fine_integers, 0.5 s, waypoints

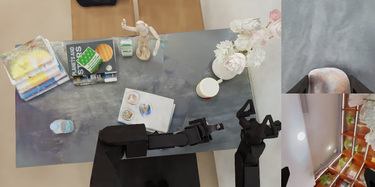R 333 -339 295, 79 4 61, 60 6 -79, 99. L 279 -228 40, 11 -59 -80, -98 -18 0, 53. Camera 315 70 1002, 16 -2 -99, -10 -100 0
33268,-33863,29513,-7198,6991,-13746,9949,27934,-22836,4014,20313,-16903,6809,5341

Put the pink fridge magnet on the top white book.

33270,-33850,29504,-7186,6974,-13742,9987,28802,-22553,4980,20288,-16787,7018,2869
